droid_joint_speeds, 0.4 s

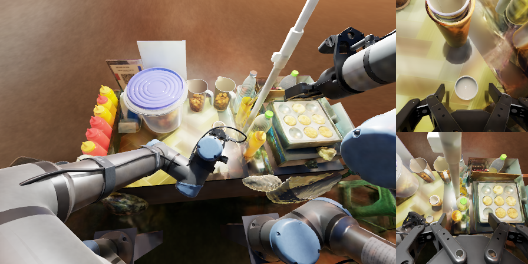R joints -72 -55 -113 -77 81 15, 377 -361 400, 45 -2 -89, 0 -100 2, 88. L joints -128 -106 -127 -17 93 -8, 351 -125 44, 30 -17 -94, -51 -86 0, 88. Camera 73 -6 752, 50 -8 -86, -9 -100 3

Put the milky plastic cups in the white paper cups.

[0.00, 0.00, 0.00, 0.00, 0.00, 0.00, 0.00, 0.00, 0.00, 0.00, 0.00, 0.00, 0.00, 0.05]
